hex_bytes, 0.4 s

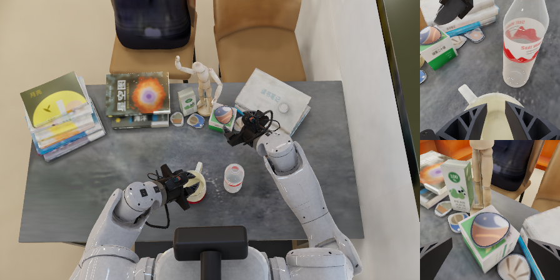R 68 1170 484, -48 58 66, 80 0 59, 80. L -70 1158 281, 59 71 40, 50 7 -86, 29. Camera 1305, -2 94 34, 100 2 0

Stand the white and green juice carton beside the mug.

80180078880380480919B8216DF841800800800A99
